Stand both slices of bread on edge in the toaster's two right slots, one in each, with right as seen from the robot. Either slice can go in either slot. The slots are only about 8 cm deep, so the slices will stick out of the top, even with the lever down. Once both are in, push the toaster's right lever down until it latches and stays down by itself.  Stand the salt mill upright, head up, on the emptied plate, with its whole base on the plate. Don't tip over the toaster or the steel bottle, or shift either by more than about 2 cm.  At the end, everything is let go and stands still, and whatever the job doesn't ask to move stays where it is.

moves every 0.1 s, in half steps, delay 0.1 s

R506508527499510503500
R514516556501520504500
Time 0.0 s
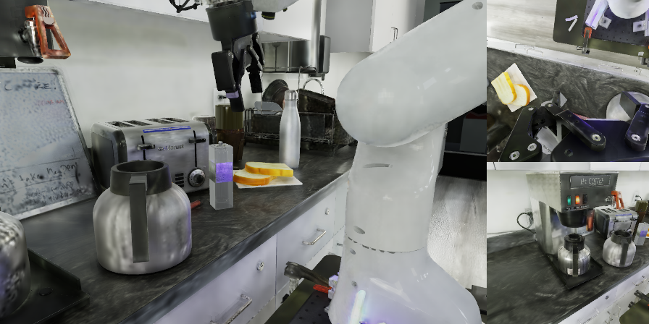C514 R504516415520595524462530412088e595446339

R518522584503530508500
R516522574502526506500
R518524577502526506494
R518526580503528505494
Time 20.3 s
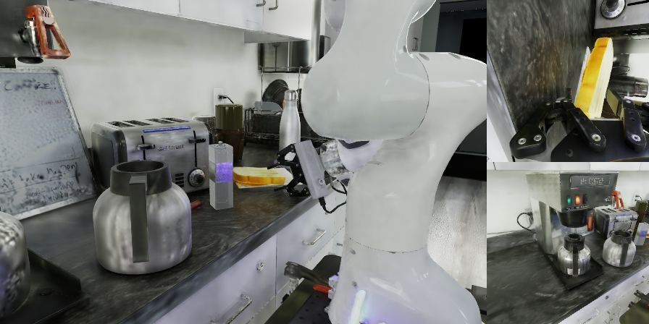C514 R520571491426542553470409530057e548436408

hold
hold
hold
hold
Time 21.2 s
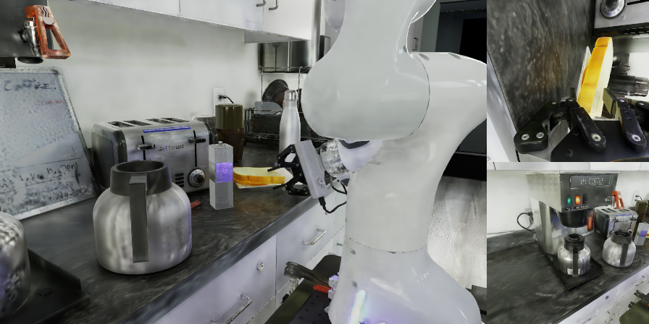C514 R520571491426542553471410531040e548436408

R499498498500498500465
R499498498500498500474
R499500496499498498477
R500504493499498498478
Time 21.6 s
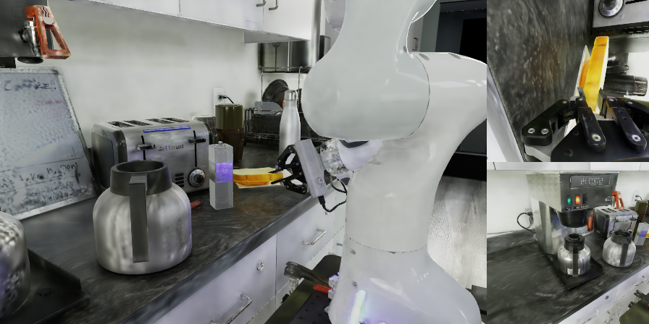C514 R520570492426542553471409531023e548436407

R500504493499498498478
R500506493
R500506493
R500506493
R500506493
R500506493
R501506494
R501506494
R501506494
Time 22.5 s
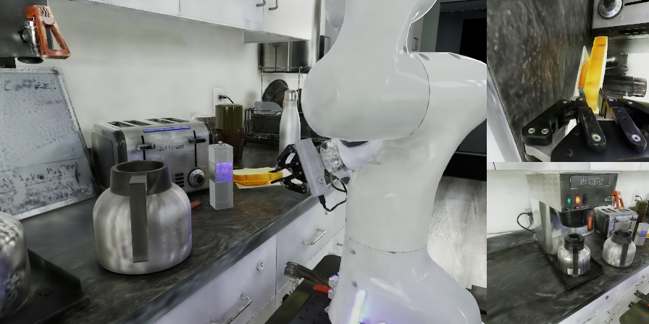C514 R519570491426542553470409530022e548435407

R501506494
R501506494
R502506496
R502506496
R504494495
R506480494
R507468493
R509456492
R508442490
R507428493
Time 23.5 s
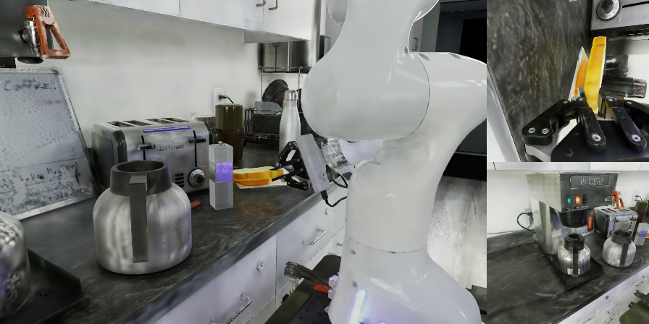C514 R520567491426544551469410531021e549434404

R504408495502504503480
R501394497502504503482
R493374493506502501484
R487362487509500499488
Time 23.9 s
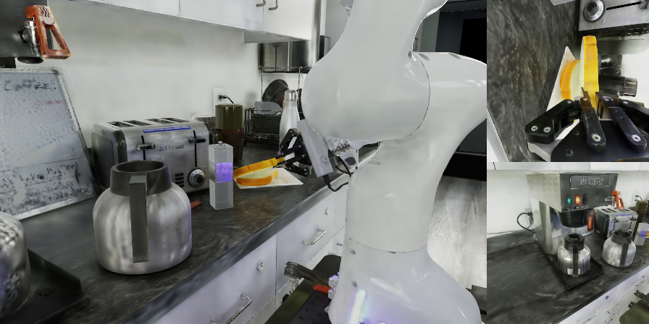C514 R521558491427545551467411532012e552430393

R472348473517496493488
R460338459524492486488
R449334443530486480490
R459370450524490489490
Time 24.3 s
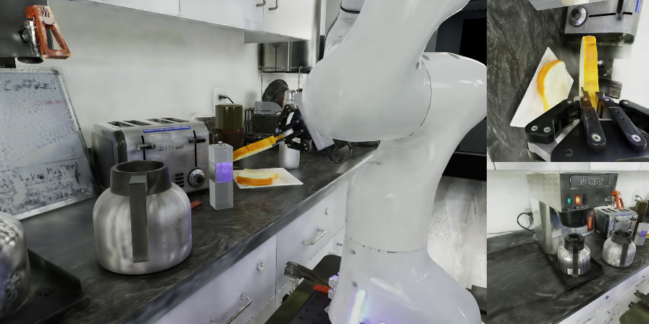C514 R518539488430550550456414524012e557427371

R459372443527488486490
R459376436528484481490
R450368430531482474490
R441360431533480473490
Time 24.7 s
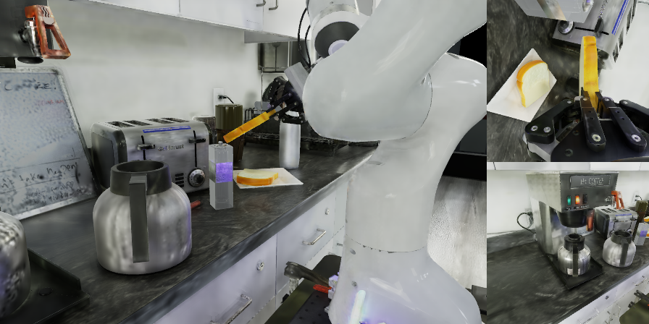C514 R513525483432552551445417512012e562429352

R438362431535480474490
R435378440534478472490
R434398448531478471490
R427420463530478470490
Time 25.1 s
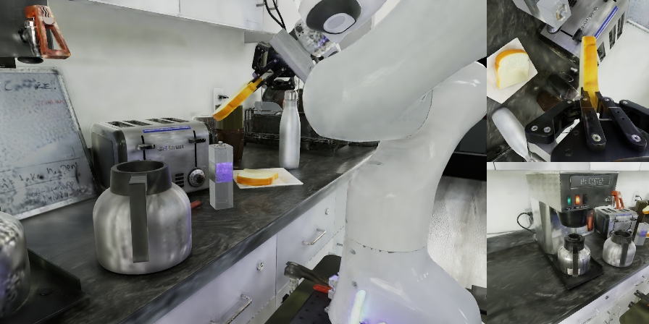C514 R503504475436555553430430489012e564437333

R421436476529480468490
R413452493529478468490
R404460507528478469490
R423474511517482479490
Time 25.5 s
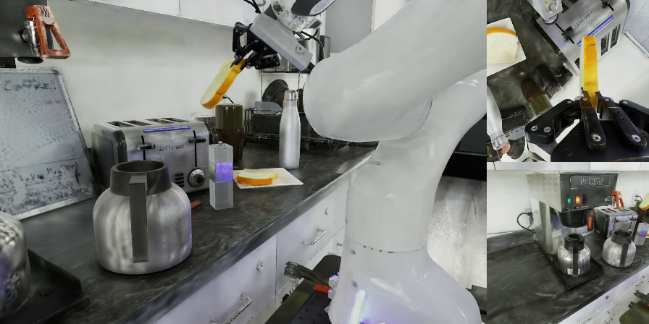C514 R494497472440557556421444473012e563439328

R420488525516482477490e461466553
R417500537516482474490
R422504538516482477490
R413510547515482475490
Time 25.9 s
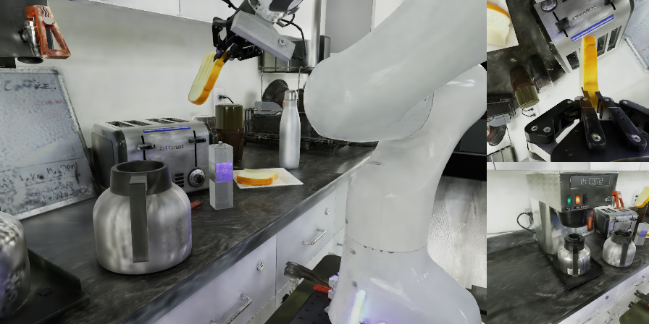C514 R483494474444558559417460461012e559436333

R409516552515482475490
R409516552514482478490
R402520555515480475490
R403522556515480475490
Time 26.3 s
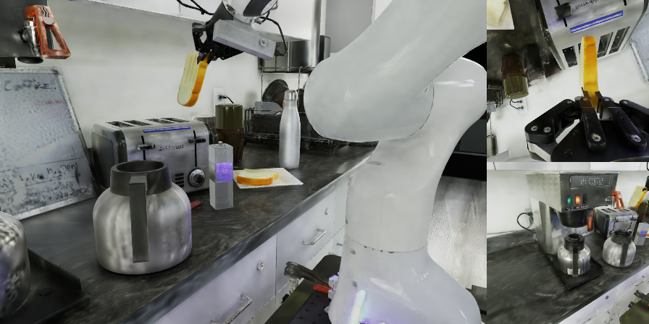C514 R473495480448559561416475452012e554431344

R408522553514482478490
R431520544509486484490
R443518541505488487490
R451516538505490487490
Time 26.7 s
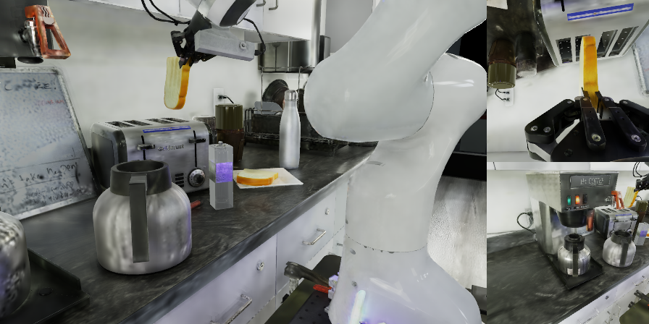C514 R463496484449559563417487446012e548428353

R456512535505492489490
R460514530503494491490
R466514528500494493490
R471514525498496494490
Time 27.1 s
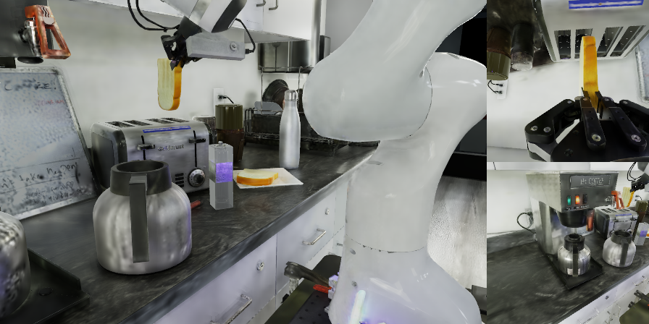C514 R457497488451559564419496441012e544428359

R475514524498496497490
R477512523498498497490
R477514520498498497490
R482514520
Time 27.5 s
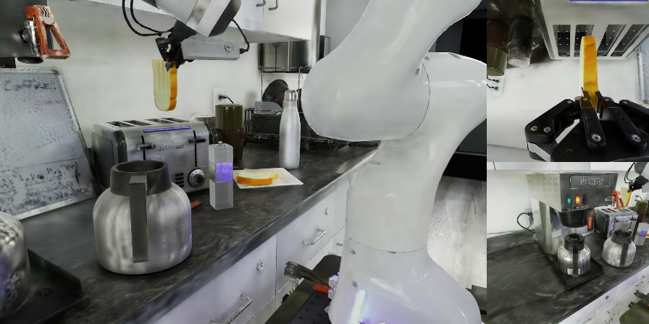C514 R454497489451559565420500440012e542428361

R487512516
R493512514493500500490
R495510513493500500490
R496510512493500500490
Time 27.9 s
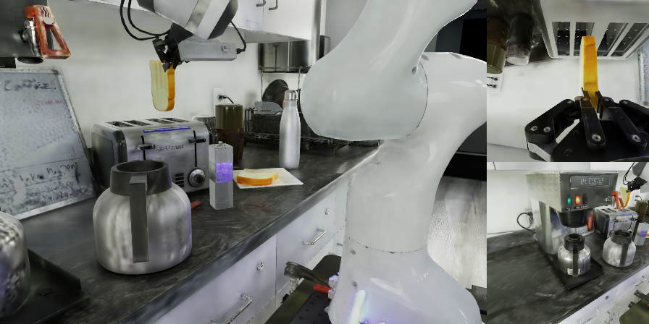C514 R453498490452559565420502440012e541428363

R495510511494500502490
R496510508494500502490
R495508503494498502490
R497506499
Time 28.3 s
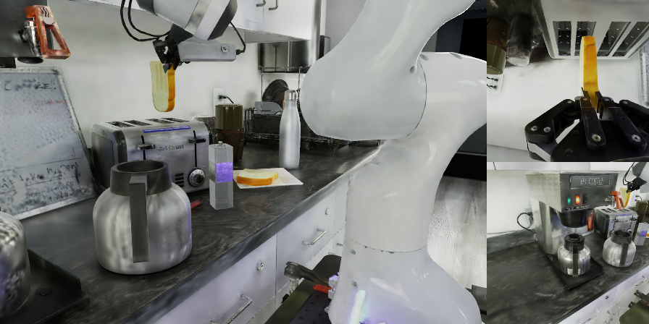C514 R452499492452560564420500440012e540428364

hold
hold
R503498498
R503498498
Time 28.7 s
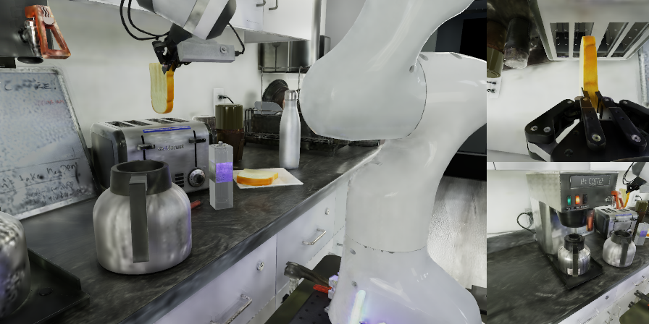C514 R452499492451560563420499440012e540428365

hold
R499498496
R498500494
R499500496
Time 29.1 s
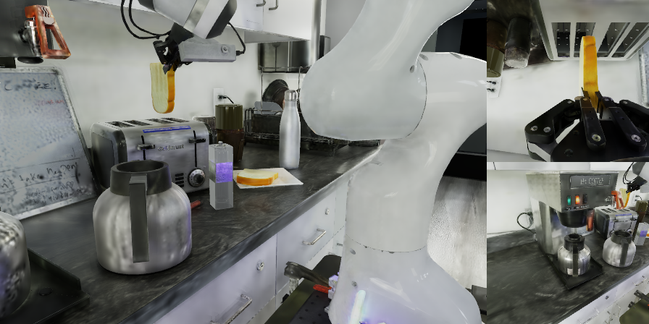C514 R452499492451560563421499439012e540427365

hold
hold
hold
hold
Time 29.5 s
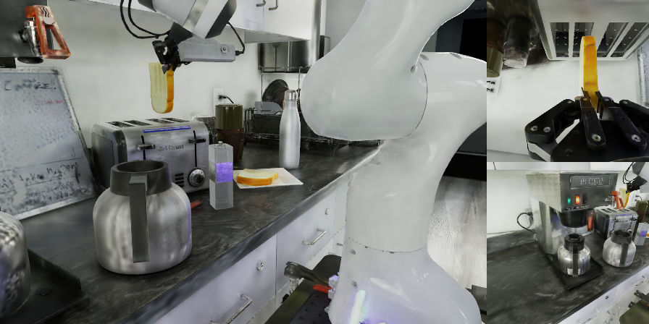C514 R452499492451560563421499439012e540427365

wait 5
R494506509
R486510522
R478516532
R473520542502502499490
R473526545
R475532541
R478536532
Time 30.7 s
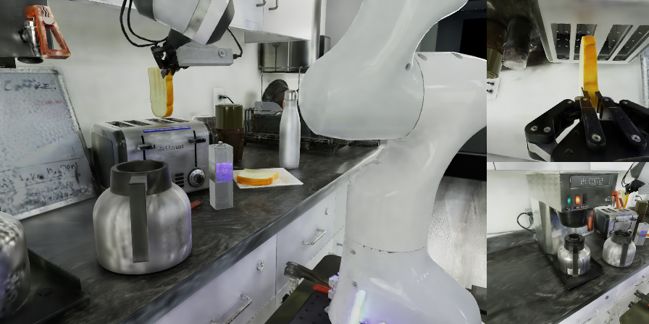C514 R450503495452561563421501439012e538428370

R481536525
R483540521
R482546517
R484556516
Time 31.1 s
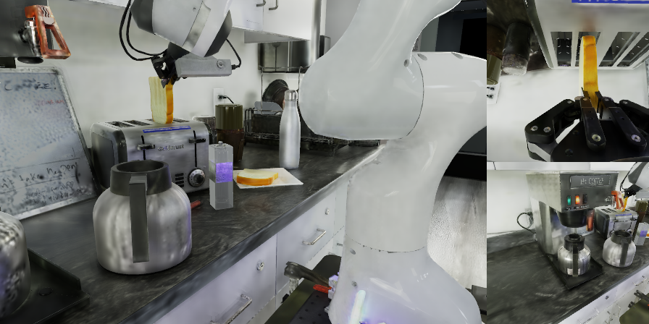C514 R450509496453562563420500440012e537428376

R487562513
R489556512
R493554507
R496544508
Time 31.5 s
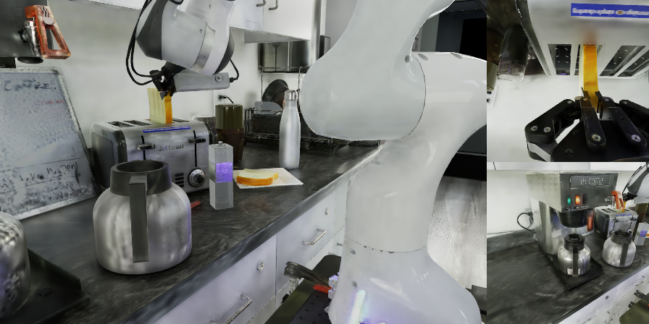C514 R448516497453561563421501439012e537429382

R494534506
R493526507
R492520506
R491520504
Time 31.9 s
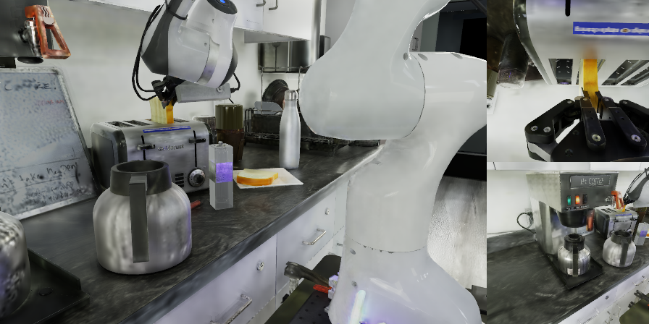C514 R449522497453562563420501440012e536430387

R489520502
R489520502
R488518501
R487512502
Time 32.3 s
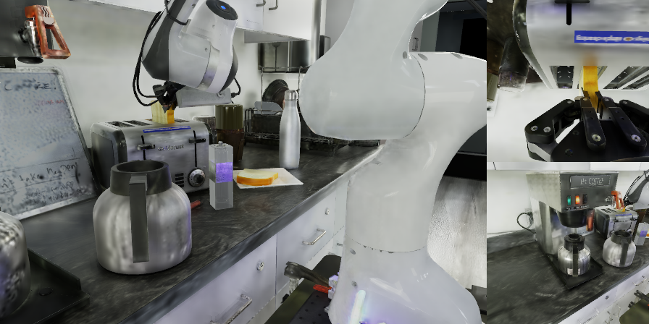C514 R450525498453562563420500440012e536430389

R486508500
R486504500
R486502500
R487502502
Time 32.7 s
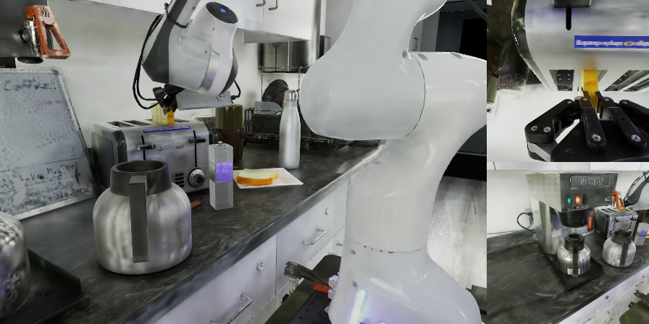C514 R450526498453562563420500440012e536431390

R488502501
R488502501
R491502501
R494500499
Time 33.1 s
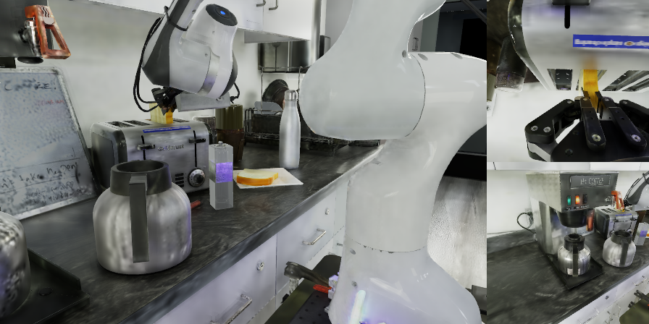C514 R448526498452560564420501440012e535431392

R496498501
hold
hold
hold
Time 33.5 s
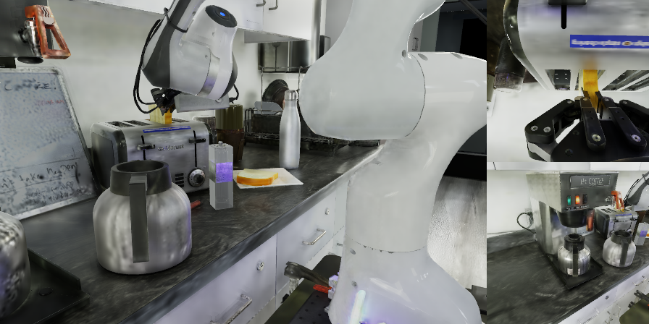C514 R448526498452560564420500440012e535431392

hold
hold
hold
R501498502499500498518
R501500502499500498518
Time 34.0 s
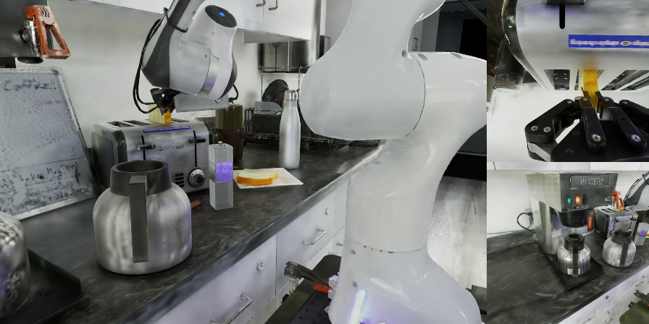C514 R448526498452560564420500440012e535431392

R501500502499500498518
R503502501499500498510
hold
hold
